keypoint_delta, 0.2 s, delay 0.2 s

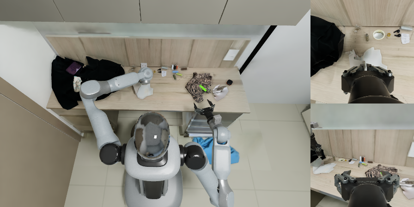R 325 1056 562, -23 28 93, 97 -2 25, 101. L -114 1124 771, -17 90 41, 98 14 11, 9. Camera 1257, 0 89 46, 100 0 0

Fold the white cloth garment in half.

L569541518487497501504498504
